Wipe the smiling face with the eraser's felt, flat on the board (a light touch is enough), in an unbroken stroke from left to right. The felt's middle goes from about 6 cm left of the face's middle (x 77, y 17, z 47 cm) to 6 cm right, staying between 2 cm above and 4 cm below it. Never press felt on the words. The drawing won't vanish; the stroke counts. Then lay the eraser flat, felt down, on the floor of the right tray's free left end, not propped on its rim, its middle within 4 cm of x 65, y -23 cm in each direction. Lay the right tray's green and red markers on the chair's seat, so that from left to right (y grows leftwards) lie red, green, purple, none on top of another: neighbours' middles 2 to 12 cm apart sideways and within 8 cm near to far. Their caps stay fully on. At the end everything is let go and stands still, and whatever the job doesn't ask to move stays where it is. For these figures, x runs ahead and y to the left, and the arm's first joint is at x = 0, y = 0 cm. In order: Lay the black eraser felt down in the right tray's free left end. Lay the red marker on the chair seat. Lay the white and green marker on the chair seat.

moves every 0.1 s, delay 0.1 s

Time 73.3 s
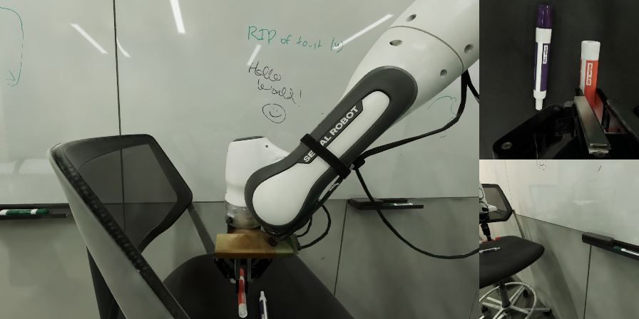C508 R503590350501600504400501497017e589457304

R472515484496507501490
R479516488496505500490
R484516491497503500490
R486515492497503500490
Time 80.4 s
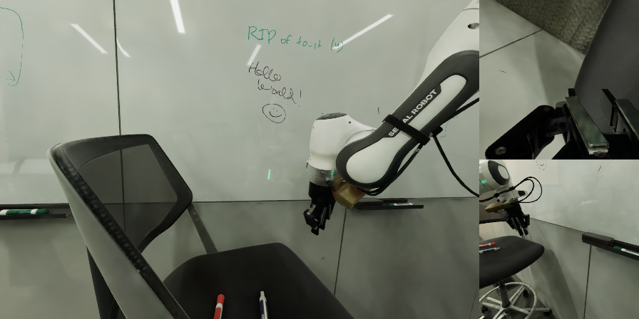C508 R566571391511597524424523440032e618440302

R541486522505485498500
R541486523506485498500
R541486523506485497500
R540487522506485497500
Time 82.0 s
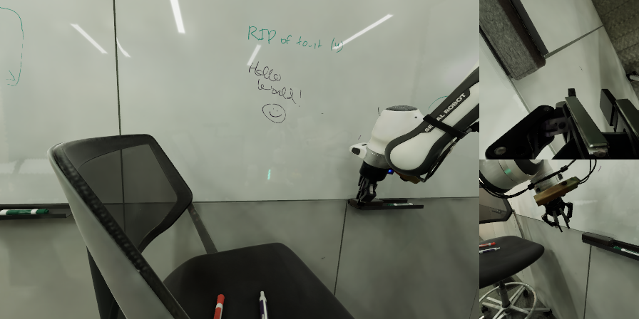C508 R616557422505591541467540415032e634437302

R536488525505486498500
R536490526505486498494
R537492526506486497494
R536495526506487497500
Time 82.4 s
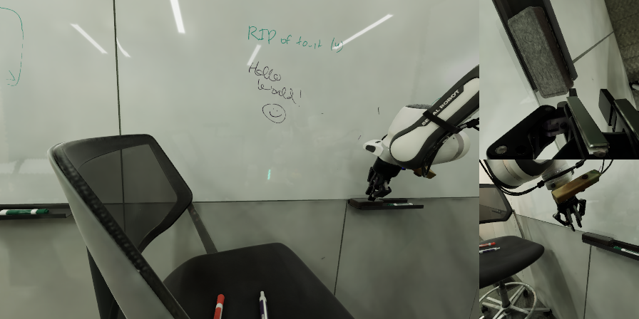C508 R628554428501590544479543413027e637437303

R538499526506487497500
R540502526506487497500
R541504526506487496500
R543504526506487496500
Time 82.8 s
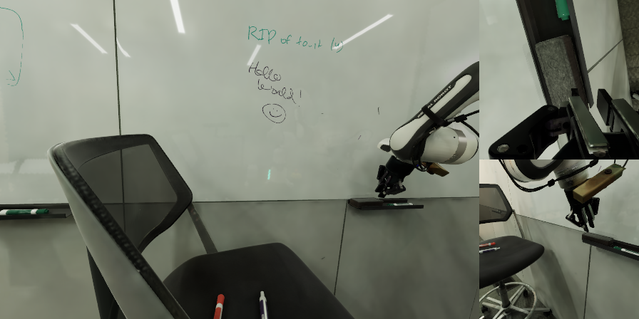C508 R641553432497588548491547412025e639438305

R543505527505487496500
R543504527505487496500
R543506527505488496500
R540509527504489497500
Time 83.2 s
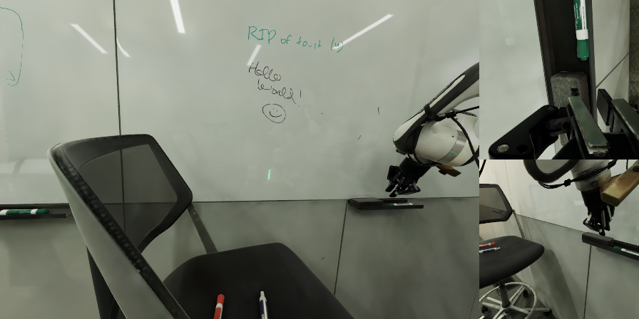C508 R655553437494586551504551414025e644439309

R536510525503491498500
R525509522502493500500
R519510520501495501500
R514510518501497501500
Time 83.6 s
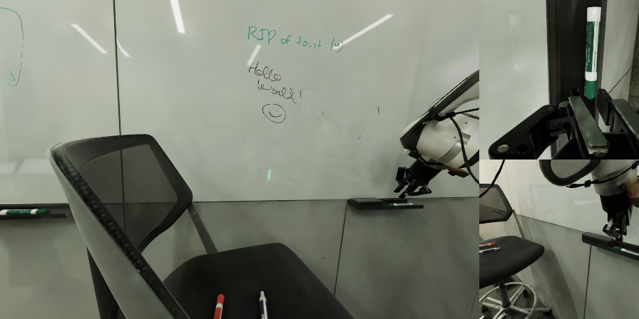C508 R667555441493585553513553416025e649442313

R512510517
R510510515
R508509514
R507508513
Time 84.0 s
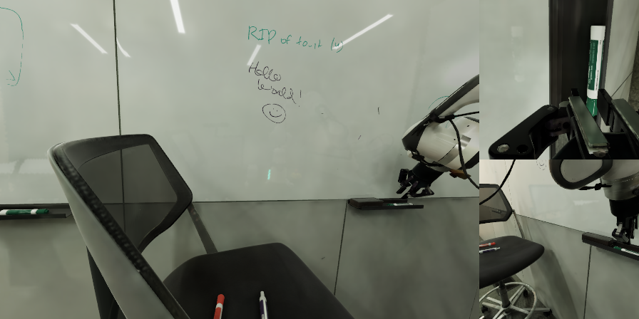C508 R672557444493584553514554417025e651444316

R506507512
R506507511
R506507511
R505506510
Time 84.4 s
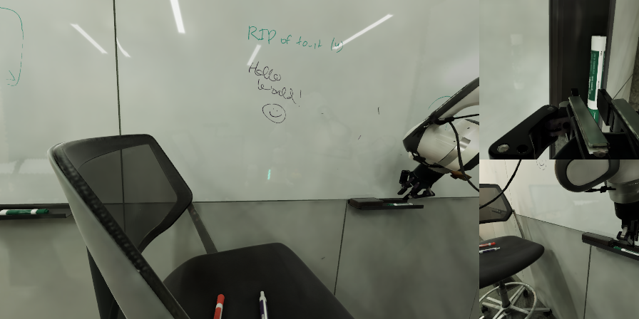C508 R674558445493584553514554417025e653445318

R502505510
R500504509e510506506
R498503508e509505505
R499503507
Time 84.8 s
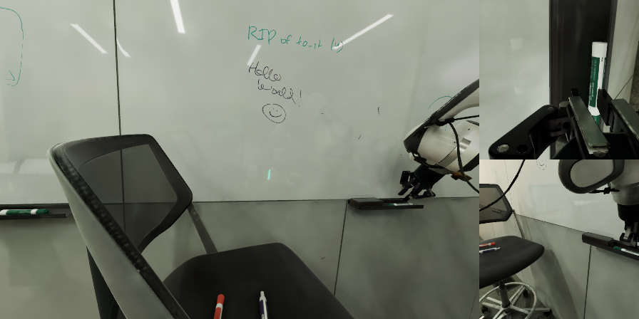C508 R675559446492584553514554417025e654446319

R500503506
R500503506
R500504506
R500503504
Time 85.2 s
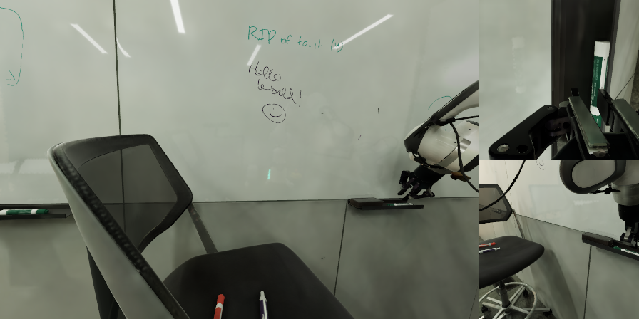C508 R675559447491584554515554417025e655446319

R500502502
hold
hold
hold
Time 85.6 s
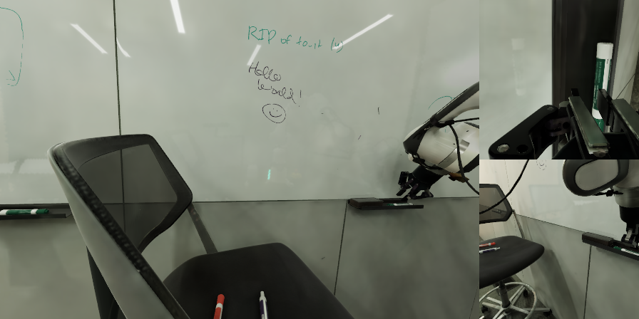C508 R675560448491584553514554417025e656447320

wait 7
R500501499
R500503499
R500507500
R499511501
R499514502
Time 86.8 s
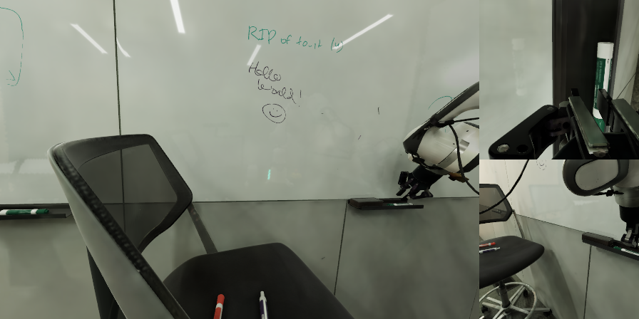C508 R675560448491584553514554417025e656447320

R500517503
R500516506
R501514509
R502511515e510512512
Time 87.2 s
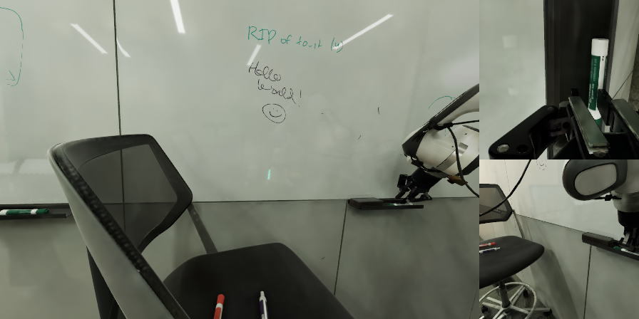C508 R674564447490585552513553416025e657448321

R502509519e509513514
R501509523
R501510525
R500511527
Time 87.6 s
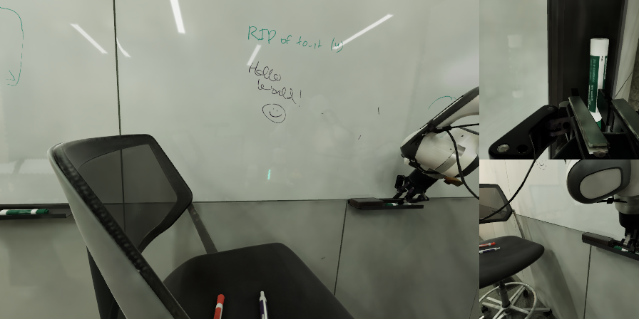C508 R674565450490585552514553416025e658450323

R499511527
R500511524
R501512521
R503511517
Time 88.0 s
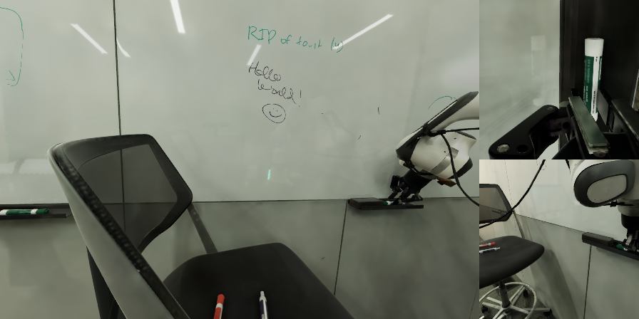C508 R673567455489585552514553416025e659453327

R503511513
R504509511
R504508509
R504508508
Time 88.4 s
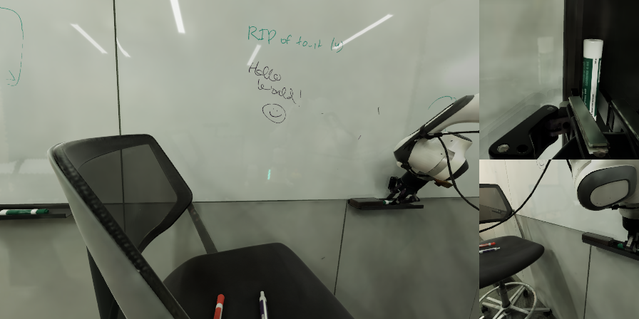C508 R672568457489585552514553416025e659455328

R503509507
R503510507
R503511506
R503511506501500498475
R503511506501500498475
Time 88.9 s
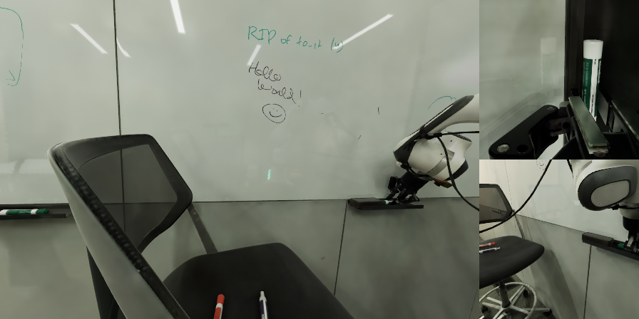C508 R673568457489585552514553417024e659455329

R503511506501500498478
R503510506501500498483
R503510506501500498483
R503510505501500498483
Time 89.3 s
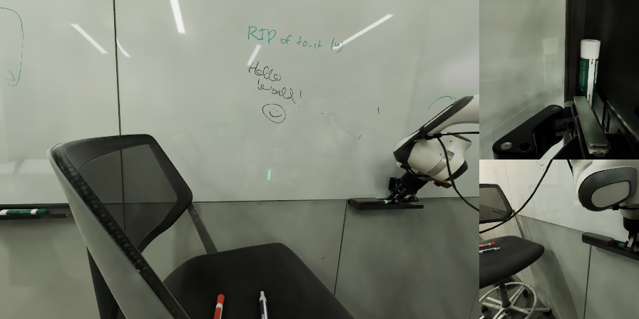C508 R673569458489584553513554417017e659456329

R502510503
R502510502
R502510502
R502510502
R502506501
R502502499
R501491495
R500479491
R497466485498500498490
R494452479496500498490
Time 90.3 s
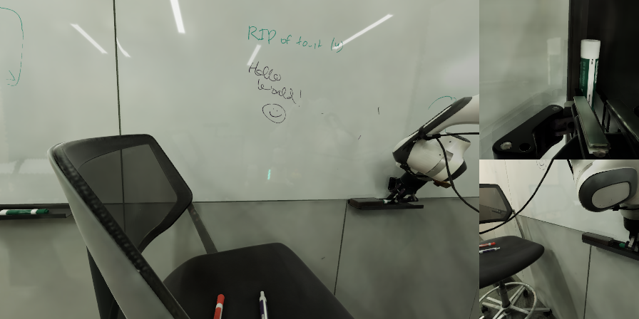C508 R673568458490584553514554417017e659455329

R490450476495500499490
R487454473495501500490
R490468474496501501490
R493481477496501501490
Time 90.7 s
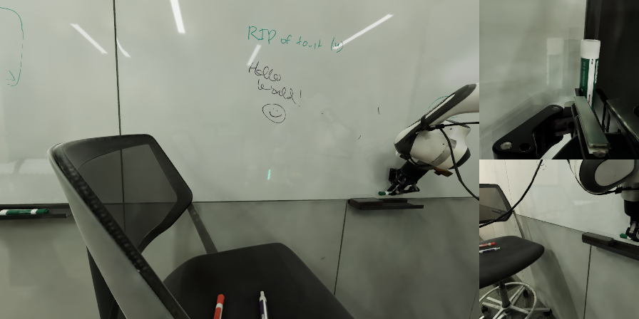C508 R672557457492585552516552416017e655451325

R496490480496501501490
R497494483497501501490
R497494485
R496492486
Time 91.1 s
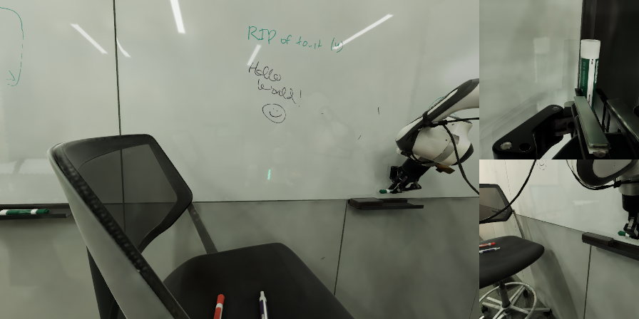C508 R671556455492586550515551415017e653449322

R497491487
R497492490
R498494494
R499498497
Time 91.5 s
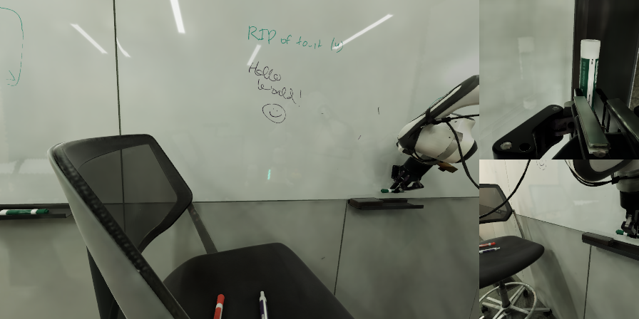C508 R671554452491587549514550415017e653447320

hold
R501503502
R501503503
R501502504
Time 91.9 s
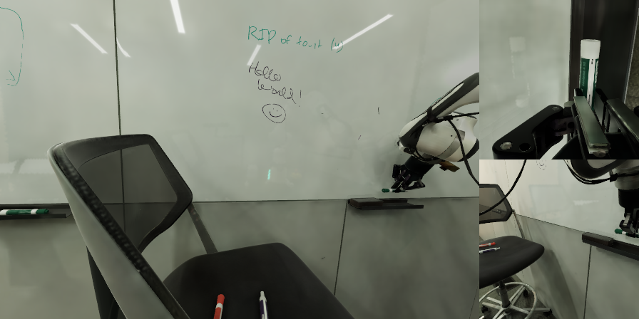C508 R670553451491587549514549414017e652446319

R500502504
R500502504
R500502504
R500502504
R501501504
R501500505
R501499505
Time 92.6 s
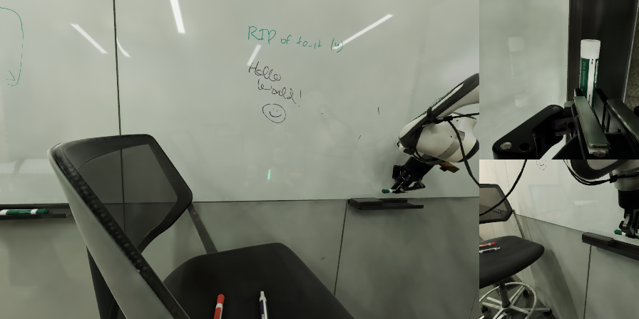C508 R670554451491587548514549414017e652446319

R501499505
R501499503
R500499502
hold
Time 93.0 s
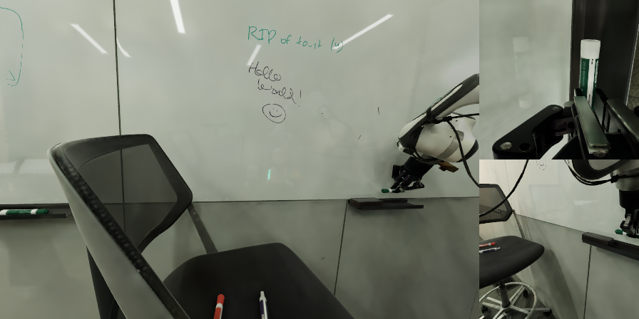C508 R670554452491587549514550414017e652446320

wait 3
R496500498
R493500497500502500490
R480500490499506501490
R468499483498510502490
R466499479497510501490
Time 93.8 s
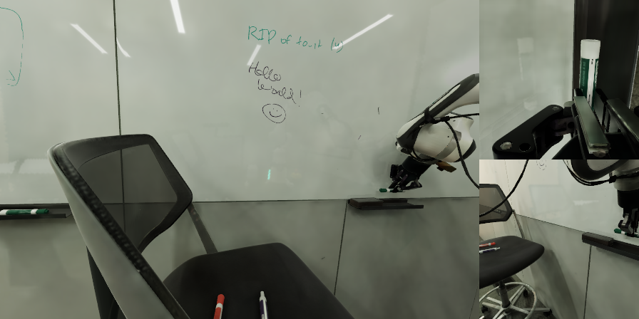C508 R668554452491587549512550414017e651446320

R462497472496511501490
R463495468496512501490
R463494465496513501490
R462494463497514501490
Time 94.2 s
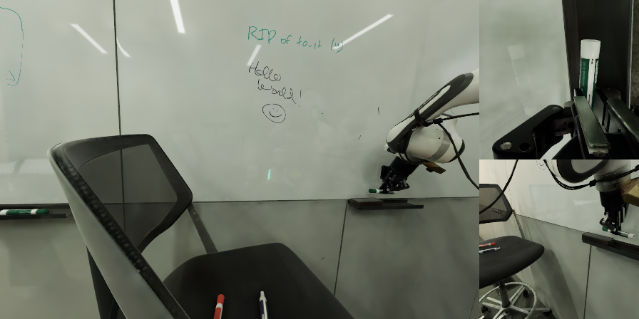C508 R655555449493588547502547412017e646445318

R461494462497514501490
R461494462497515502490
R461495463497515502490
R462495463497515502490
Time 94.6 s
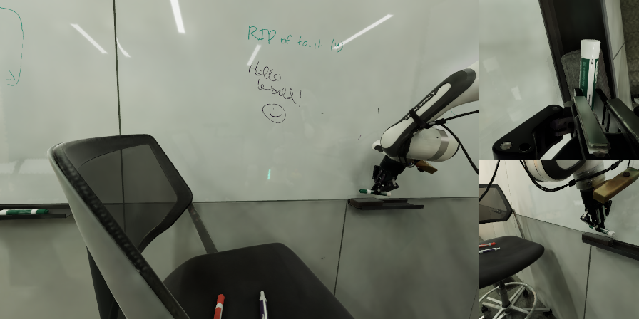C508 R642554442498590544490544411017e640442313

R463496463497514502490
R464500461496514503490
R466503460496514503490
R468505459495514503490
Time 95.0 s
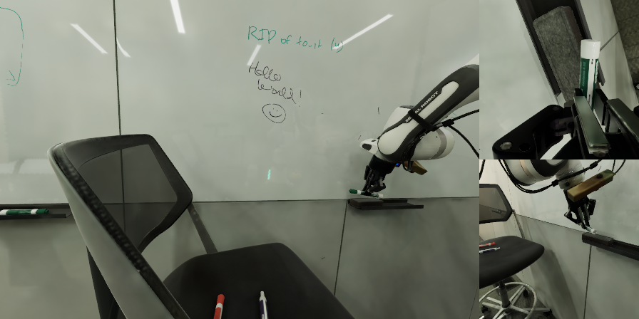C508 R628554436500590543477542412017e636440309

R469507458494515502490
R469509458494515502490
R470509458495515501490
R471509458495514501490
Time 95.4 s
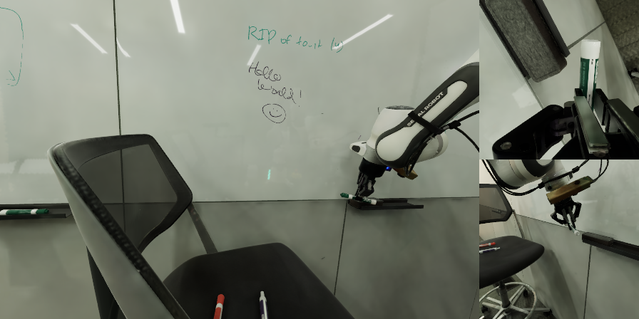C508 R616557428502592539464537414017e634439306

R472509458495514501490
R472509459495514501490
R472509460495515501490
R471509460495515501490
